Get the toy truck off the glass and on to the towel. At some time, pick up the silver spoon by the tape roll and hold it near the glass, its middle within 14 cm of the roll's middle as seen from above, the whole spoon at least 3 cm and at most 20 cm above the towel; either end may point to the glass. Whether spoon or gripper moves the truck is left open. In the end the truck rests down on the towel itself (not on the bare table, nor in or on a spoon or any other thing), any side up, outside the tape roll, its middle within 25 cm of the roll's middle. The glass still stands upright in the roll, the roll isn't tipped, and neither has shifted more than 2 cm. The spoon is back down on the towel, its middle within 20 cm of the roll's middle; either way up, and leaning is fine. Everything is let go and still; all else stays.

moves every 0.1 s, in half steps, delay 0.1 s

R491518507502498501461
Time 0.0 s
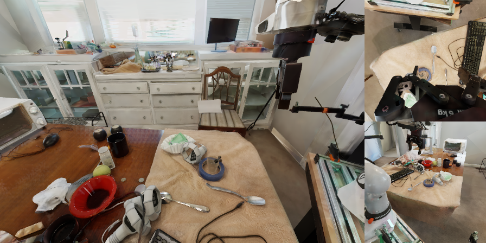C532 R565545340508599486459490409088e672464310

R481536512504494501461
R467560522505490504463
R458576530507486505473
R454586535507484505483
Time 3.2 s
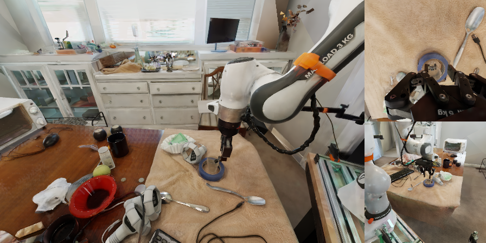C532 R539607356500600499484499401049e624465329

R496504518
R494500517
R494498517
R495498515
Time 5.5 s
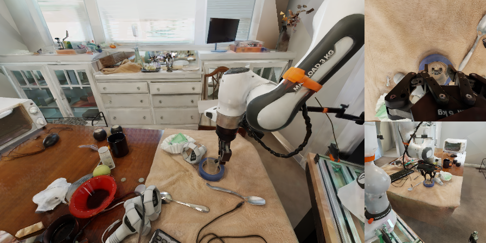C532 R538614358501600500493500400049e619468332

hold
R501500503499500502460
R501500503499500502460
R502500501500500500460
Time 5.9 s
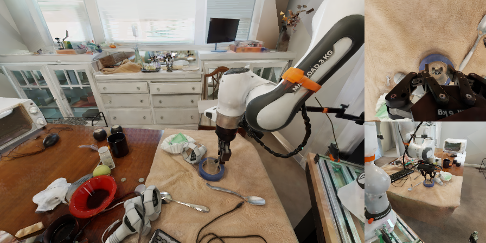C532 R538614359500600500494500400041e619468332

R503500497500500500465
R501500496500500500474
R501500496500500500477
R501500496500500500477
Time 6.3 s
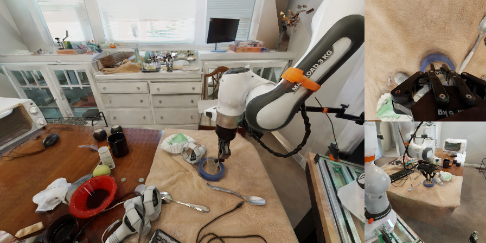C532 R538614359500600500494500400024e619468332

R501500496500500500477
R501500496
R501500496
R501500496
R501500496
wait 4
R501480498
R501460498
R506438496
R512418496
R542436483
R568460471
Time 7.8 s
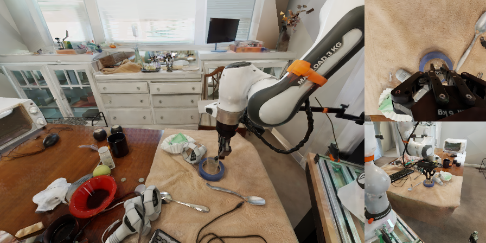C532 R538608358500600501494501400024e622466331

R573482468
R578508464
R574522465
R562524469
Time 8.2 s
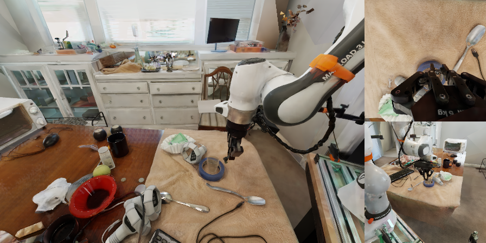C532 R547607355501600501495501400024e629464327

R544536477
R524540485
R510542491
R502538494
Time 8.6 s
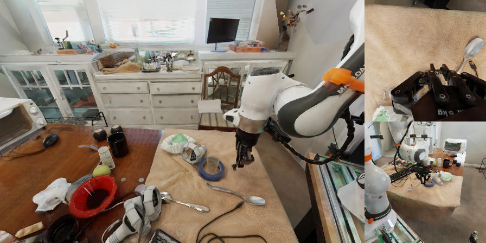C532 R555613351501600500496500400024e630463327

R496536499
R493532502
R490530503
R490526503
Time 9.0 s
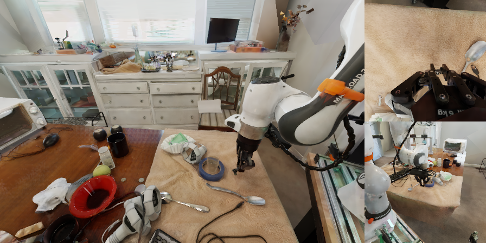C532 R556619350500600500496500400024e626465329

R492518506
R491516507
R489516507
R488518509
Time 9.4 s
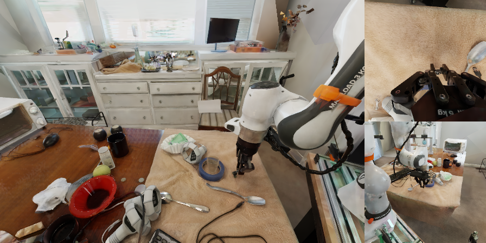C532 R556622350500600499495499400024e623466330

R488518509
R490514509
R490508511
R488504511502504501517
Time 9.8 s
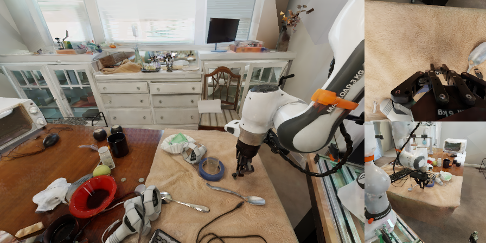C532 R556624349500600499495499400024e622467331

R487502512502504501517
R488500511502504501517
R490500511500504500510
R490502509
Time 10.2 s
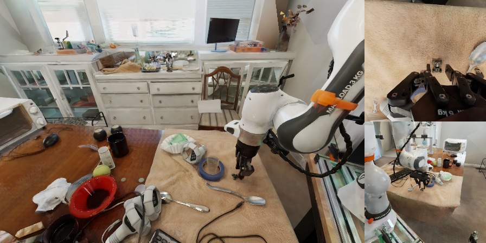C532 R556624350500600500495500400040e621467331

R493502508
R496502505
hold
hold
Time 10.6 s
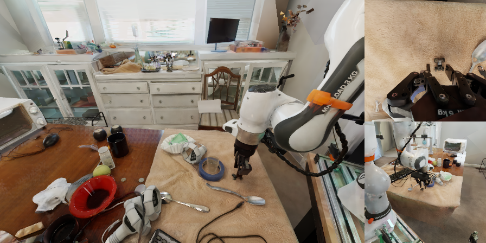C532 R554624351499600500494500400041e620467331

hold
R503498497
R503498497
R503498497
R503498497
R503498497
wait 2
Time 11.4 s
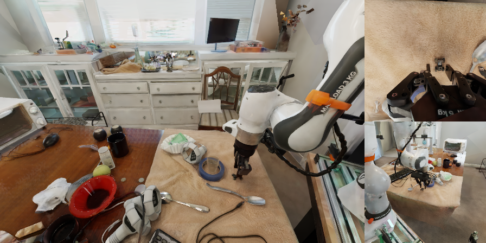C532 R555624351500600500494500400041e620467332

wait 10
R499476496
R499452491
R489450471502510501500
R481454453502520501500
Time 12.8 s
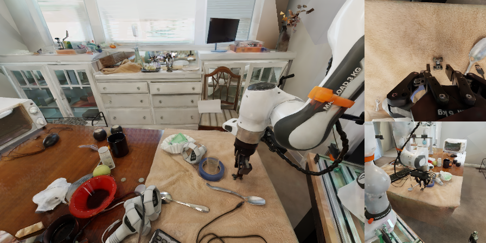C532 R554621350500600499493499400041e622466330

R475476434502528501500
R475494427500530500500
R478508435500528500500
R480512448501524498500
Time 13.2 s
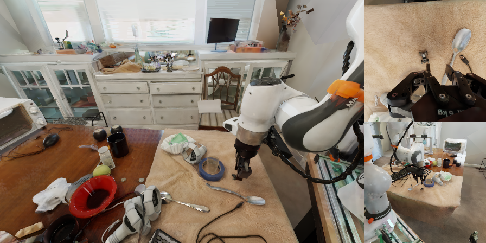C532 R551616340500600500482499402041e626465326

R484514467501520498500
R483514475501516498500
R483516481501514498500
R483516483501512498500
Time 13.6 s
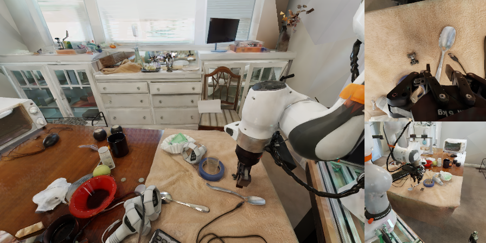C532 R549616334500600499473499404041e626465325

R482518485501510498500
R482518485503510499500
R480518484503508499500
R480518484503508499500
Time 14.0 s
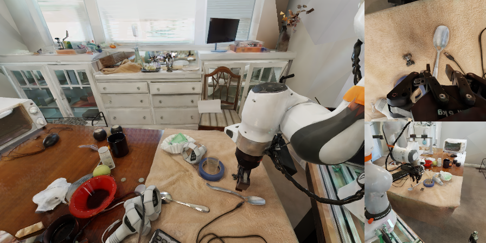C532 R548617331500600499468499405041e625465324

R482518491503506499500
R484516497
R487516502
R488516504
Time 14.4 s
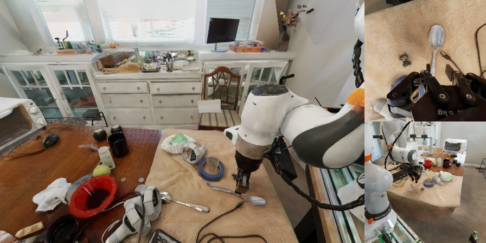C532 R547617329500600499466499406041e624465324

R490516505
R490516505
R490514505
R492510506
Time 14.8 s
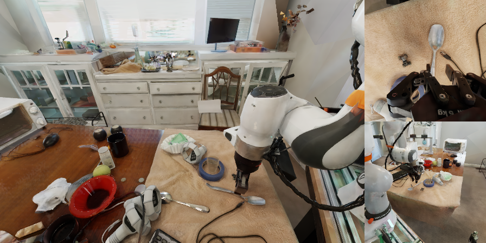C532 R547618329500600500465500406041e623465324

R494506504
R496502505
R498500506
R501498504
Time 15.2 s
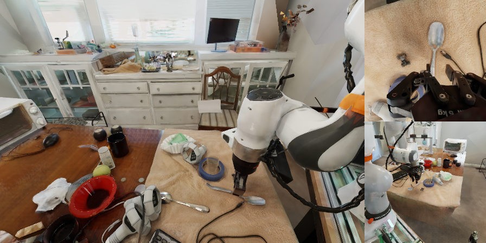C532 R546619329501600500465501406041e621466325

R501498504
hold
hold
R504498501
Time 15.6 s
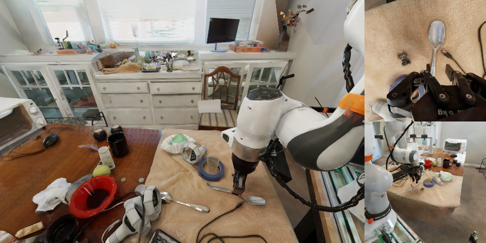C532 R546619329500600500465501406041e621466325

R504498499
R504498499
R504498499
R504498499
R504498501
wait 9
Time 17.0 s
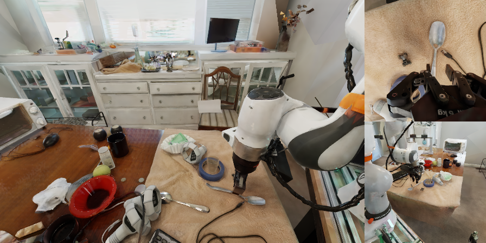C532 R546619329500600501465501406041e621466325

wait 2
R500520500498502499500
R499540502
R497552501498504499500
R496560501
R493562502
R493560502500506500500
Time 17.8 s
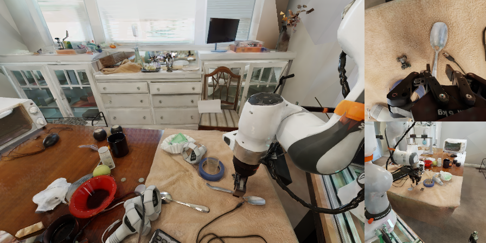C532 R547623329500600500466500406041e618468326

R489546502500508500500
R487532500500508500500
R485522499501506498500
R485516499
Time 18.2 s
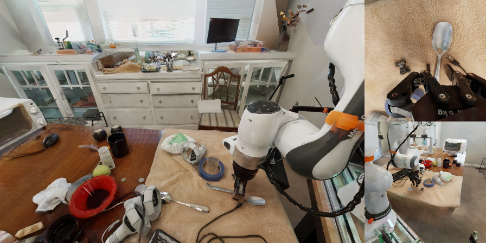C532 R548628330500600500465500406041e613470327

R485514499501506498460
R488514498501506498460
R488514498501504498463
R492510497501502498473
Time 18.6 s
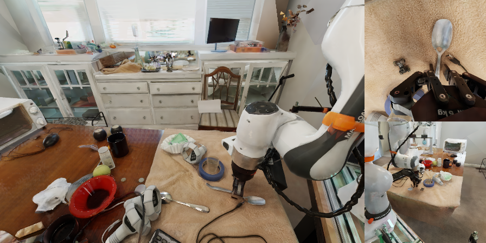C532 R547629330500600500464500407023e612470327

R496506499500502500483
R500504500500502500491
R502504501500500500492
R502504501500500500492
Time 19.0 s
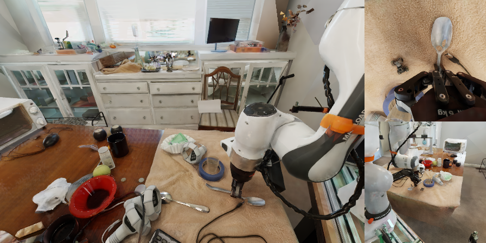C532 R546629330500600500463500407009e611471327

R502504501
R502504501
R502504501
R502504501
R502478501
R502452501
R494418506
R488388509
R474382514
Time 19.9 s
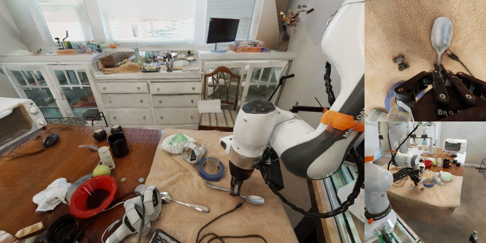C532 R544626330500600501462501408009e613470326

R465388522
R479422518
R493452513
R508476503496496499492
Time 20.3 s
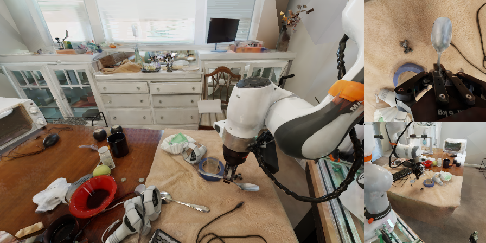C532 R538613333499600502461501408009e621466325

R513486498494496498492
R514486496494496498492
R512486496496494499492
R511484498
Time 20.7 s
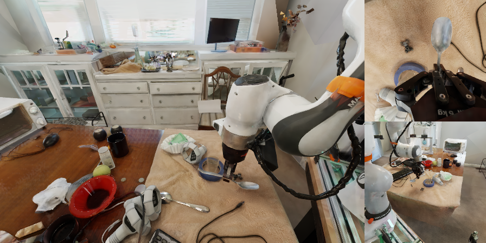C532 R538612333500600501461501408009e622466325

R509486499
R509490499
R508494501
R506500500
